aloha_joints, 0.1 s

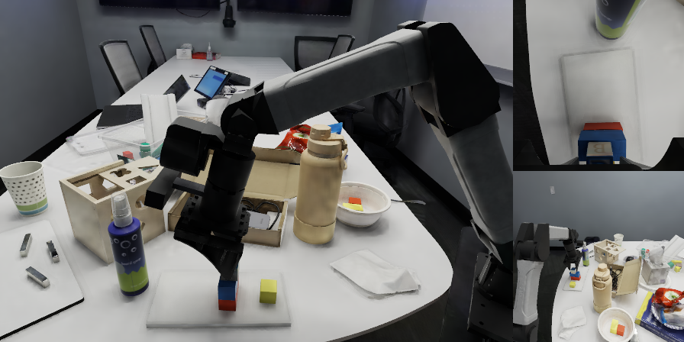R joints 33 125 103 -52 0 1, 371 241 92, 22 14 -97, 53 -85 -1, 46. Camera 111 554 458, 51 -74 -44, -82 -58 3
[0.572, 2.188, 1.790, -0.909, -0.006, 0.018, 0.62]

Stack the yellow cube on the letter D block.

[0.570, 2.117, 1.786, -0.979, -0.010, 0.015, 0.62]
